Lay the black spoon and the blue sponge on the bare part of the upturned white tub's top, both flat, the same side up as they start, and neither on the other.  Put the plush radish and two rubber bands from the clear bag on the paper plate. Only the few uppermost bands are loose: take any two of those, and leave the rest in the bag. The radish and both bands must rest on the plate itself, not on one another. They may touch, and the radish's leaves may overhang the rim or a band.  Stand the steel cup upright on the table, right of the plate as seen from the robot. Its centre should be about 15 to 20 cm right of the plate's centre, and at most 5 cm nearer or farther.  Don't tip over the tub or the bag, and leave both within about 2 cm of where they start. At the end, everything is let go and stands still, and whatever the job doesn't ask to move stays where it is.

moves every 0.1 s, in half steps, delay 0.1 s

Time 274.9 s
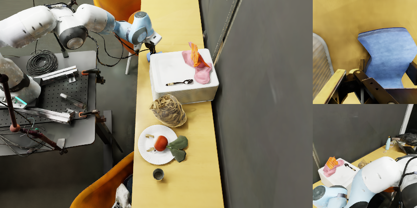C563 R493795495521598495490507599065e398671437

hold
hold
hold
hold
R501464499
R503430500
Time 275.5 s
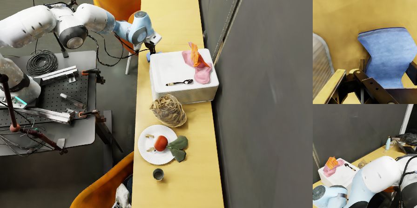C563 R493794494521598495490507599065e398667437

R503386500
R500356500
R494340497
R486336494
R483340483496500507490
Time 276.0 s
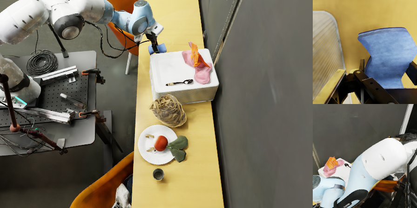C563 R497770496524597496491506599065e399651436

R482344476496500507490
R494358449496500507490
R506372426496498507490
R520408395497498508490
R531438376497496508490
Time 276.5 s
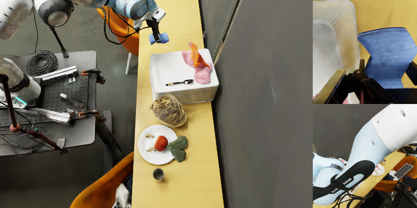C563 R500743487524597494493508599065e397632429

R537470367500496508490
R539492367500496508490
R544506374503496508490
R551512381506496506490
R554532401506496503490
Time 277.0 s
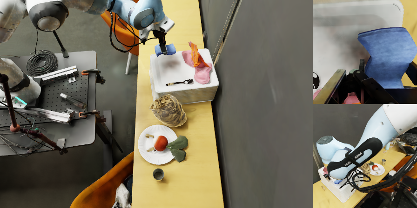C563 R509741458521597491493511599065e399627418

R556552418507496501490
R548572455507494501490
R544582484507494501490
R540578508507496499490
R538570521507496499490
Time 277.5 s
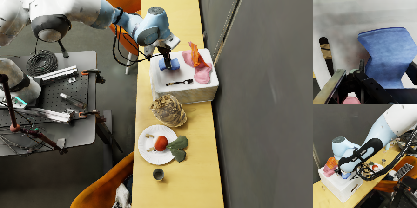C563 R513751443519598491492510599065e403631412

R535546521506496497490
R534526520506496497490
R534512520506496497490
R531506517506496497490
R524502518504496499524
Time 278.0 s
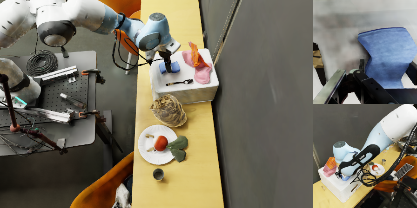C563 R514755444520598492492509599065e405636412

R517500517504496499524
R516498516504498499524
R517496514503498497517
R517496514503498497508
R518496513
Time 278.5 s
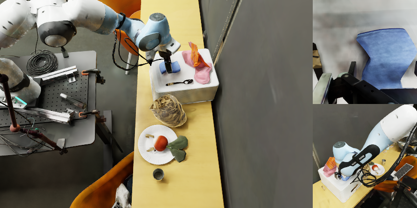C563 R514756445519598493491509599089e405636412

R518496513
R520496511
R518496510
R516498507
R511500503
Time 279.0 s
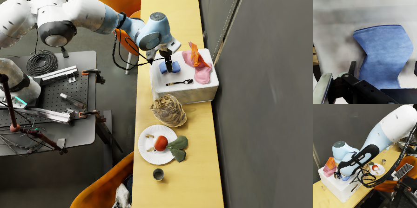C563 R515755446520598494491508599089e405637412

R506502500
hold
hold
hold
hold
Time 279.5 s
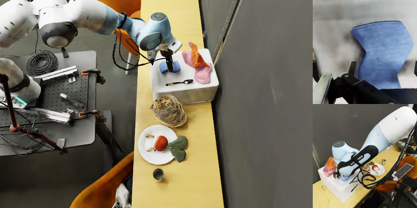C563 R517756446521598494491508599089e404636412

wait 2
R492464500
R482430501
R466388500
R443358494
R421356489
R402364482497500508500
R409410483499500510500
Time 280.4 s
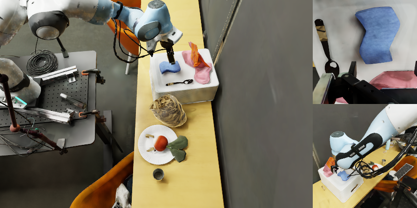C563 R516734448525597495491508599089e400625412

R424450483499500510500
R439484485499500510500
R450500487500500508500
R459502490500500508500
R465498493501500507500
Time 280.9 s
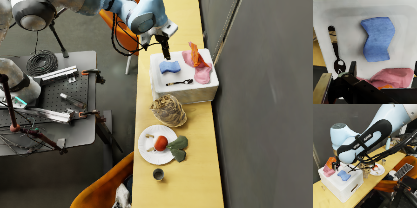C563 R510729446523597494491508599089e395616410

R472492494
R480490494
R487492496
R494498497
hold
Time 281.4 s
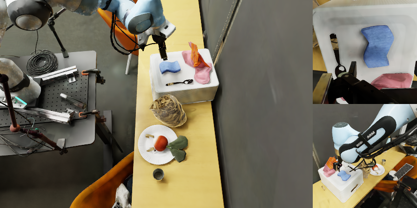C563 R506727445520598495491507599089e394614409

R503504500
R506504500
R506502500
R506502500
R506502500
R506502500
R507502501
R507502501
R507502501
R507502501
R507502501
R507502501
R506502500
R504502501
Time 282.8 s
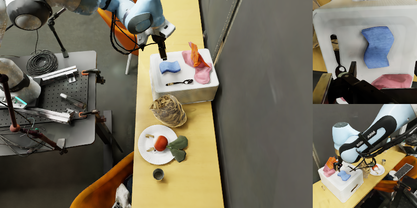C563 R506728445520598495491507599089e393613409

hold
hold
hold
hold
hold
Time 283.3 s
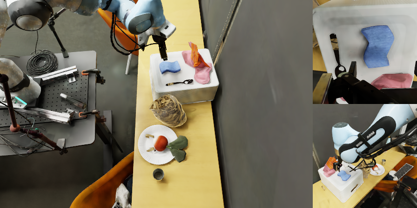C563 R507728445520598495491507599089e394614409

hold
hold
hold
hold
hold
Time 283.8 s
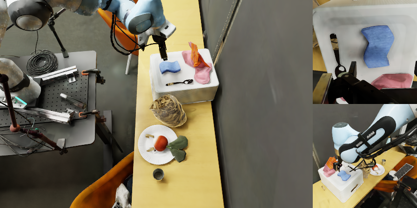C563 R507728445520598495491507599089e394614409

hold
hold
hold
hold
hold
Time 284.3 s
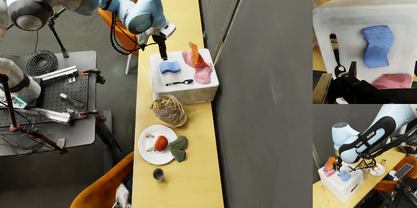C563 R506728446520598495490507599089e394614409

done
